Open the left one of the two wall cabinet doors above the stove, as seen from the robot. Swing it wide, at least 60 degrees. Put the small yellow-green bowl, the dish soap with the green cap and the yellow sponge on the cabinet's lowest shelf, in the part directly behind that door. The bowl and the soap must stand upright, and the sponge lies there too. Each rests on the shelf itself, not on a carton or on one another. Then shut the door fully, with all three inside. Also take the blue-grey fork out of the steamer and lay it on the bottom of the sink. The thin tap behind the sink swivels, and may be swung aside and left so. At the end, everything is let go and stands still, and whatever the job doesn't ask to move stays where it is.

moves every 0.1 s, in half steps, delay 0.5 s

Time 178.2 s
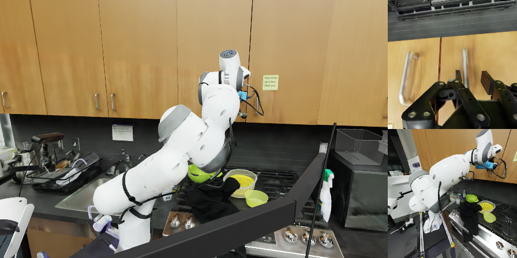C514 R558536543524567570406498534040e503545395

R503496481498506499482
R494496462500506500489
R482496433500508500489
R472496405499510502489
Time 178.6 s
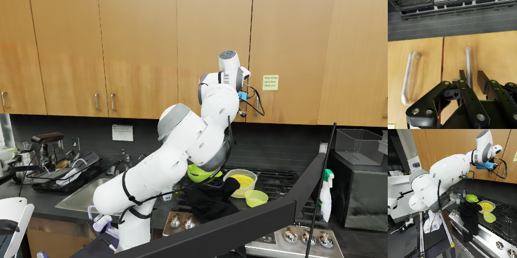C514 R559537543526567569407499536023e502545395

R454496374499512502490
R440496352499514502490
R418496338499514502490
R402496329501514503490
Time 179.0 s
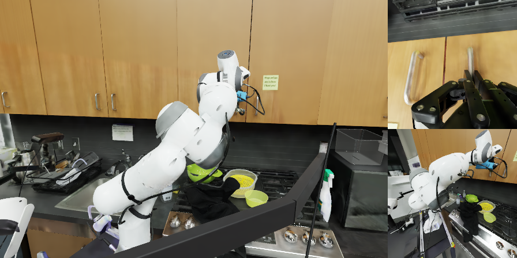C514 R560537543529568568408500539011e500543395

R385496333501514503490
R372496338501512503490
R360496350503512502490
R349496359503512502490
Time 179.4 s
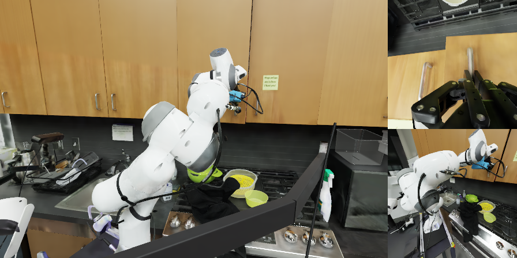C514 R555537530535569563412501547011e492542385

R337496373503512502490
R328496384503510502490
R319496400503510502490
R313496412503510502490
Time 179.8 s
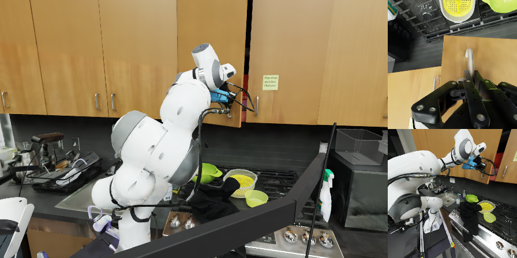C514 R542537510541571558418502557011e479545370

R310496429504512501490
R305496443504512501490
R305496462504510501490
R303496475502510501490
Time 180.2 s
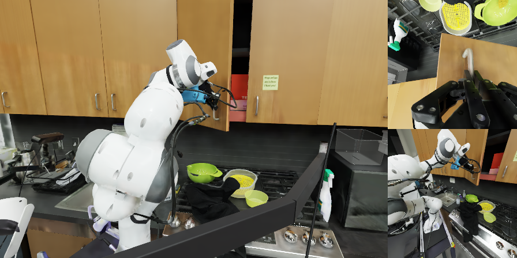C514 R523537494546572552424501565011e466552359

R311496492502510501490
R319496505502510501490
R338496517501508503490
R355496524498508503490
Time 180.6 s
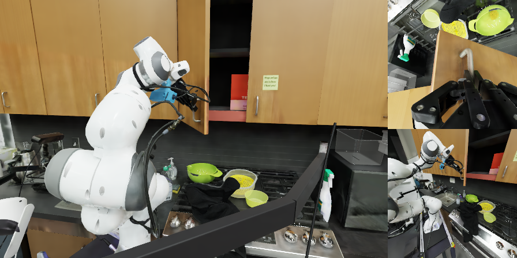C514 R500537484550573546432501573011e455556353

R378496529498508503490
R394498530495508504490
R412498531495506504490
R425498530495504504490
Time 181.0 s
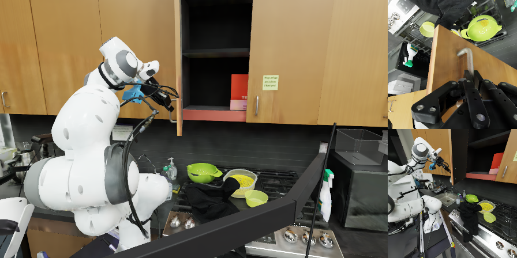C514 R475537482554572543438500578011e446556353

R448498523
R466498518
R480498513
R485498512
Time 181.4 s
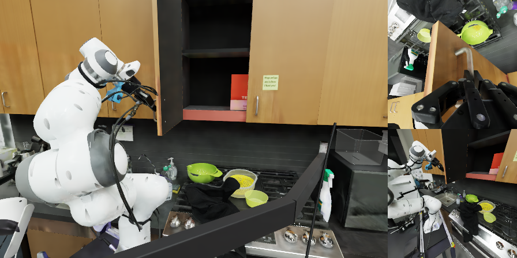C514 R458537485556572540442499581011e440551357

R486498510
R486498510
R486498510
R486498510
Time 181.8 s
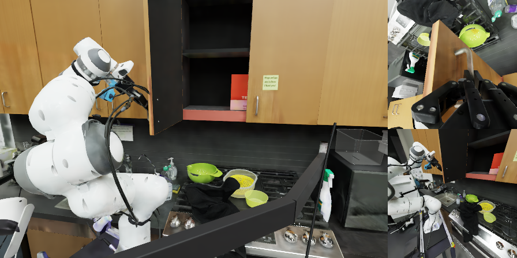C514 R452537487556574538444500583011e437548360

R486496510500498500525
R486496510500498500525
R471482505500498500525
R458474491497500501517
R440460467496498502507
R428452445495500504500
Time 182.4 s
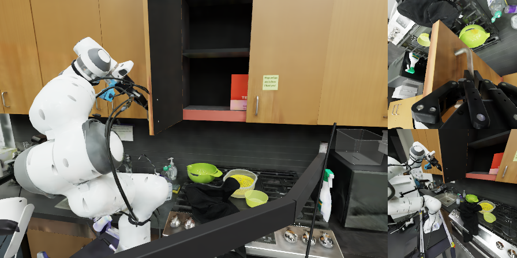C514 R452537487556574538444500583011e437548360

R432456419494498508500
R443464398492496512500
R472490371488492518500
R495512348486488522500
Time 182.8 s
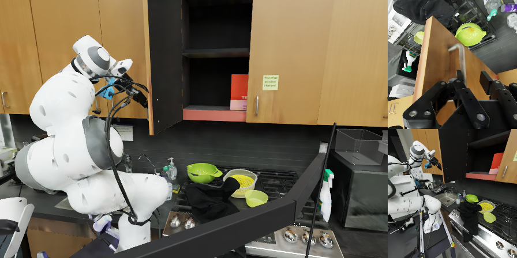C514 R449534489555573540443499582036e436546362

R532542339483484525500
R561564339484480528500
R598584370486480529500
R623602401485480526500
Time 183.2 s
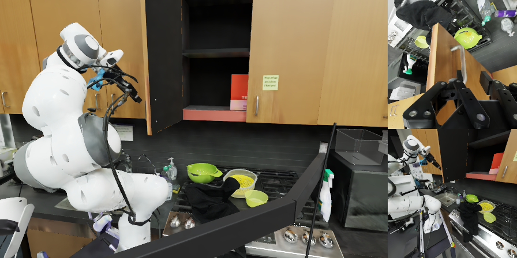C514 R441527482552576539443496582036e435546362

R641614442487484520500
R651616471488486514500
R655612497490488508500
R656606517492490504500
